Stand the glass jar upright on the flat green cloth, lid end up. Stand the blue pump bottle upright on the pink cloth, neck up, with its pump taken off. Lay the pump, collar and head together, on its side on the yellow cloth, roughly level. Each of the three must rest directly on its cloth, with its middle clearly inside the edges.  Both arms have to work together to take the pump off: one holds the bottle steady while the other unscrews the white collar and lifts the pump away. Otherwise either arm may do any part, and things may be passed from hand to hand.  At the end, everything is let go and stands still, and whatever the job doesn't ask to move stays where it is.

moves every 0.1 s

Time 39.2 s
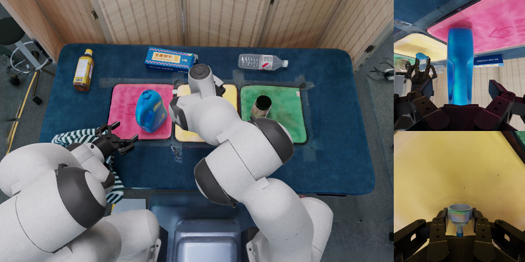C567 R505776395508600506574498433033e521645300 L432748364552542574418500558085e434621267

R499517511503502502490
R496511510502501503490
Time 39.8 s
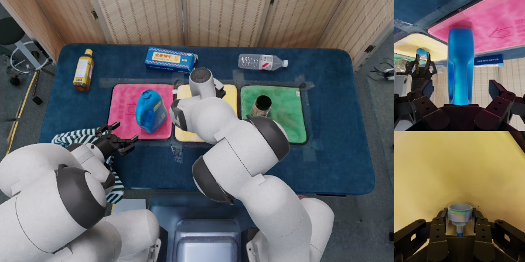C567 R506781395508600506574498433033e520647302 L432748363552542574418500558085e434621266

R496501510502501502490
R497501510502501502490
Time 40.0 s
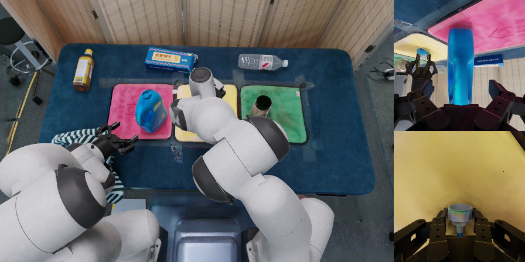C567 R505781395508600506574498433033e520647302 L432748363552542574418500558085e434621266

R498501509
R499501507
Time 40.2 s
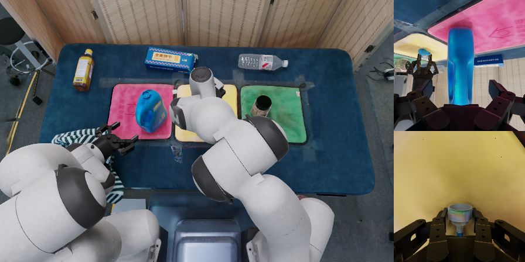C567 R505781397506600507574500432033e520648302 L432748363552542574418500558085e434621266

R500501504
hold
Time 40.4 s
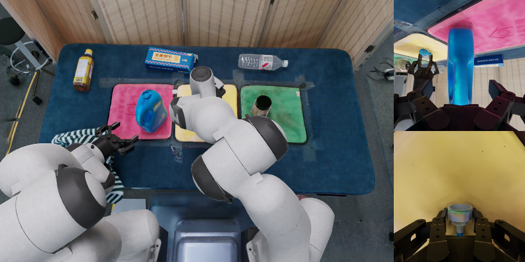C567 R505781397506600507574500432033e520648303 L432748363552542574418500558085e434621266

hold
hold
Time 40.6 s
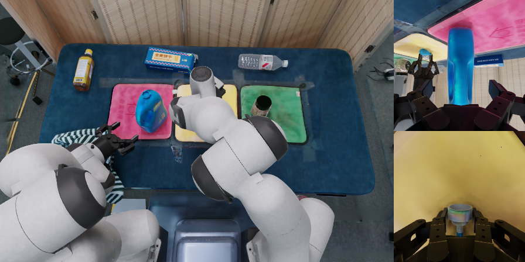C567 R505781397506600507573501432033e520648303 L432748363552542574418500558085e434621266

R501501500501500500540
R501501500501500500540
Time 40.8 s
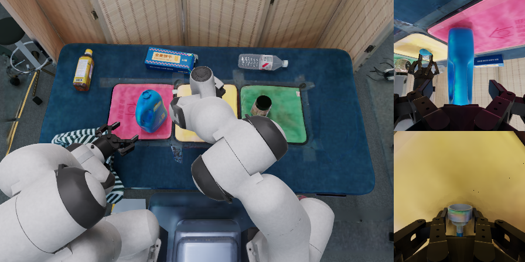C567 R505781398506600508573501432038e519648303 L432748363552542574418500558085e434621266

R501500499500500500540
R500500498500500500532
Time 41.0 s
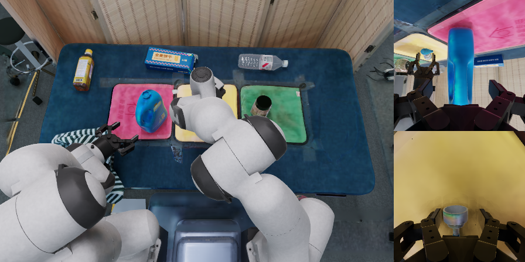C567 R505782398506599508573501432062e519649303 L432748363552542574418500558085e434621266

R501487496500500500519
R501476496500500500506
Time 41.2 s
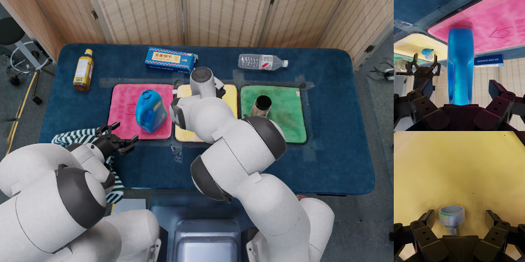C567 R505782398507599508573501432075e519649303 L432748363552542574418500558085e434621266

R504454493
R506435488
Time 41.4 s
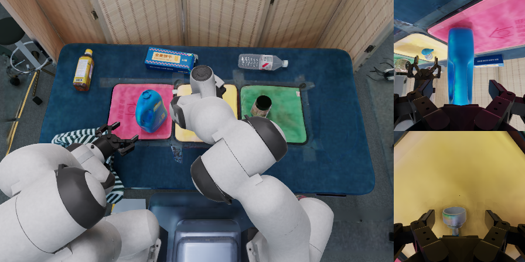C567 R505778400507599510574502432075e520647301 L432748363552542574418500558085e434621266

R509422482
R511417477
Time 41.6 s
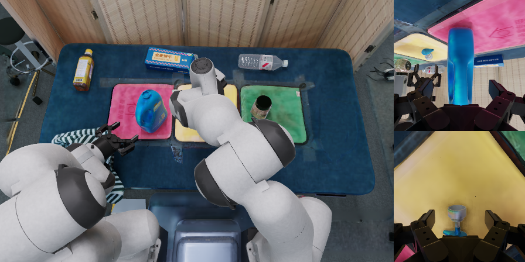C567 R506767400507599511574502433075e523642297 L432748363552542574418500558085e434621266

R511432474497501501500
R511449474497501501500e544465476
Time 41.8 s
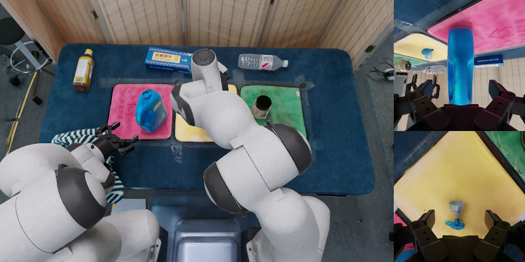C567 R506758400506599511574503433075e527638294 L432748364552542574418500558085e434621266

R510472477497501500500
R509487480497502498500
